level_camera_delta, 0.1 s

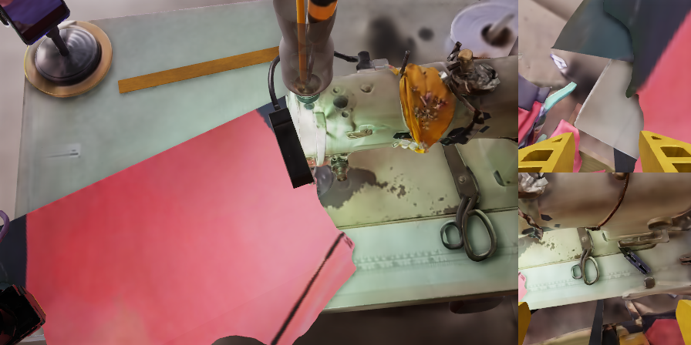R 289 565 261, 2 89 45, 100 1 -5, 93. L -394 835 149, -15 97 17, 80 2 60, 37. Camera 863, -6 91 40, 100 7 0

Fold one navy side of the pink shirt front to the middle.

R500500500 L501502502501501499501
